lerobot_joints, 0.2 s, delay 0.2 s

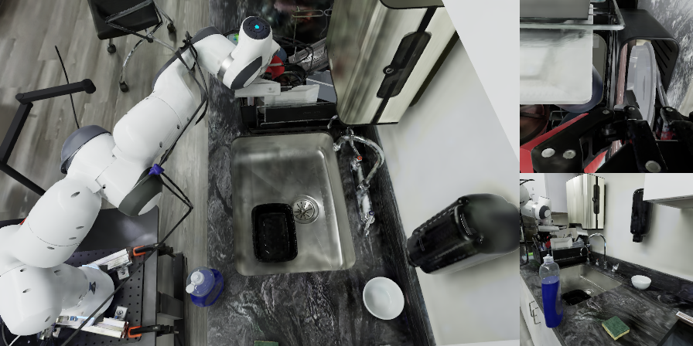R joints 27 52 26 -58 -7 116 -43, 569 586 198, -4 30 -95, -100 4 6, 15. Camera 515 -189 1085, 5 45 -89, 99 -12 -1
{"j1.pos": 27.2, "j2.pos": 51.5, "j3.pos": 26.2, "j4.pos": -57.6, "j5.pos": -6.7, "j6.pos": 115.9, "j7.pos": -43.1, "grip.pos": 17}

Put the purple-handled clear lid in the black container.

{"j1.pos": 26.8, "j2.pos": 49.0, "j3.pos": 26.8, "j4.pos": -56.8, "j5.pos": -6.1, "j6.pos": 112.8, "j7.pos": -42.8, "grip.pos": 0}
